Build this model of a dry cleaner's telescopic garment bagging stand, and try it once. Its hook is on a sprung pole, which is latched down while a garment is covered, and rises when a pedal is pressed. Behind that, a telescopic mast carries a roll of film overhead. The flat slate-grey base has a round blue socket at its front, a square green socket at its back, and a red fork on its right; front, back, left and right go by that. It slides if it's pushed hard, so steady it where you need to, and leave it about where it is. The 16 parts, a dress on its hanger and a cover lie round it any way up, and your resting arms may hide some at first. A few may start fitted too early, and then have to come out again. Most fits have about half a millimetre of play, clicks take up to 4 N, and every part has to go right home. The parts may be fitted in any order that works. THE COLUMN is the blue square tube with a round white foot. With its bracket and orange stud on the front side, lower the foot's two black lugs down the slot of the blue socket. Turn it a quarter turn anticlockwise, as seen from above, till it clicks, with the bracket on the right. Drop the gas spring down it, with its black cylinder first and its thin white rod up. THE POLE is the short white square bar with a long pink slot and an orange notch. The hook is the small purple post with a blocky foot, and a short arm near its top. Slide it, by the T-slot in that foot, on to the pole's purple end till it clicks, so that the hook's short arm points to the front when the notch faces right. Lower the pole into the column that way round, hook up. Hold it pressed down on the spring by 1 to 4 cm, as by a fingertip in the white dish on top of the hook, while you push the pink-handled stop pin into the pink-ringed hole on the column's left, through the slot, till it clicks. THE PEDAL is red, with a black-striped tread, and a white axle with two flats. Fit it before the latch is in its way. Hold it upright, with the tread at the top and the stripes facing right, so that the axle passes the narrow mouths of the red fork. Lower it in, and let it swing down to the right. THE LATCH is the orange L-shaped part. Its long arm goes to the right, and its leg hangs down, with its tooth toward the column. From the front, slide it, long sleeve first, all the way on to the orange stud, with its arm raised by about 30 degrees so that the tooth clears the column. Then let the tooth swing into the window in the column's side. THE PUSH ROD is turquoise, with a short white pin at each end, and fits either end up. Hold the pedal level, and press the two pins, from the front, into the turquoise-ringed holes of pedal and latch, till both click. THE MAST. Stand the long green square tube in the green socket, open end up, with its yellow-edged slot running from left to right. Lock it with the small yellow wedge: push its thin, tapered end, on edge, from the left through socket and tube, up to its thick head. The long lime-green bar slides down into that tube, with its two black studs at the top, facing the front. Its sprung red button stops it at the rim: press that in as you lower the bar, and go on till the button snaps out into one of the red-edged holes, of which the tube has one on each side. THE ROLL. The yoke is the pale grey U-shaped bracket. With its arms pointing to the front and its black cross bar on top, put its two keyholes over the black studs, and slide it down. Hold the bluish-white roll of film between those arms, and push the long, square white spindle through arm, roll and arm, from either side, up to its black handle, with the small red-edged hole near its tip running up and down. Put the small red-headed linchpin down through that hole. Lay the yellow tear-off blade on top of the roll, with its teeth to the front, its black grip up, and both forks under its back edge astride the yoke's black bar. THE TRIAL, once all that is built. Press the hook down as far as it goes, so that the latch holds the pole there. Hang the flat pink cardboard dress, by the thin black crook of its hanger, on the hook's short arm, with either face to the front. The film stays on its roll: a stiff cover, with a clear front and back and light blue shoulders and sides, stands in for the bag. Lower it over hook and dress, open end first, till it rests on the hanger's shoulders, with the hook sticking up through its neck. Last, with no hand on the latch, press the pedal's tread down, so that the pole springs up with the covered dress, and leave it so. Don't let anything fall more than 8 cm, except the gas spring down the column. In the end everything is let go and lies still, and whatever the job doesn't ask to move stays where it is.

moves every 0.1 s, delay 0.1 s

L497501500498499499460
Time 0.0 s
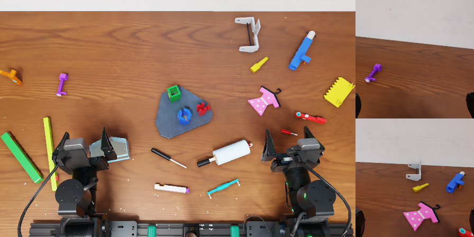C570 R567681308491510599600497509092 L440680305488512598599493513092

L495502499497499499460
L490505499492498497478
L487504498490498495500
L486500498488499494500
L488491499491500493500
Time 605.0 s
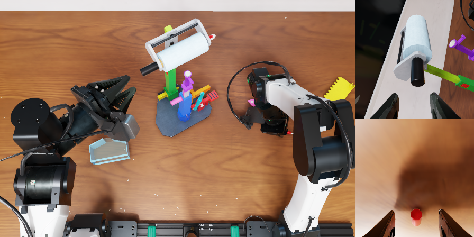C570 R581725320549586485528500596037 L475633315568513572525588460027

R500500500500500500464
R500500500500500500487
R500500500500500500493
R500500500500500500493
R500500500500500500493
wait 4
R500497500 L502498499498500499500
R500495500 L504495498495500498500
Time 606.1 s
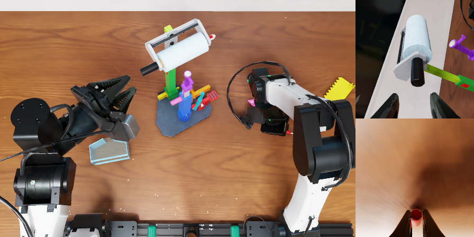C570 R581725320549586485528500596009 L475633315568513572525588460027

R500484502501500501493 L506488497491500495500
R500473502502500502493 L509477497489500493500
R499459507506501505493 L512469499489500492500
R497448516511502509493 L512472502488499492500
R495448519513503511493 L511477504489499492500
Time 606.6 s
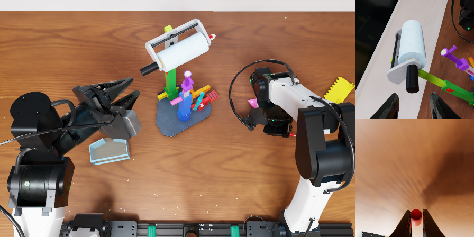C570 R582717318547587483529503596009 L478631313569522569532576444027

R492450518513503513493 L511479505489498492500
R489451515512503515493 L512479506488499492500
R487451515513503516493 L513479507489499492500
R485449516514503517493 L514480509489499492500
R483448516514503518493 L516483510487499492500
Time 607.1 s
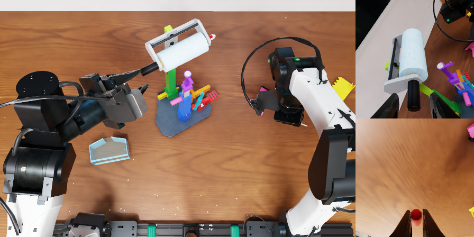C570 R580701322533594491534497594009 L483628316570529565539560430027

R483451515514503518493 L515482509488499492500
R481450514514503518493 L516482511489499492500
R479449513514503519493 L518483513488499492500
R478450513514502518493 L518485514488499492500
R476449512515503518493 L519486516488499492500
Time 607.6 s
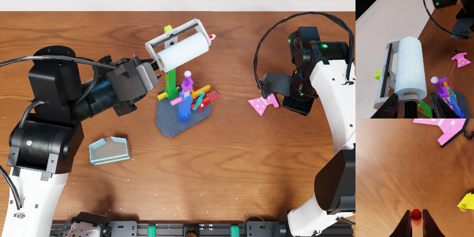C570 R577687326516599500539493592009 L488625320572534560544543422027

R475448511515503519493 L520486517487499492500
R476450510514504518493 L520487516488499492500
R474449510514505519493 L521488518489499492500
R471448509514505519493 L523489519488499491500
R472450508514505519493 L522490519489499492500
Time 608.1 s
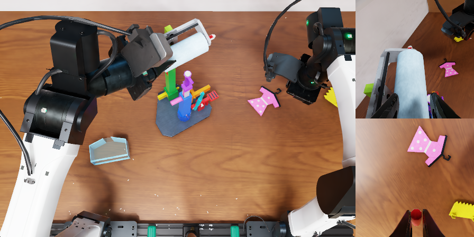C570 R570672330498599512543490590009 L496624327575538554549524416027

R470450507514505519493 L521492519489499492500
R467449506513505520493 L521492520489500493500
R467449505513505519493 L521491519490500493500
R463449505513505520493 L519492515493501494500
R461449503512505520493 L516492510495501495500
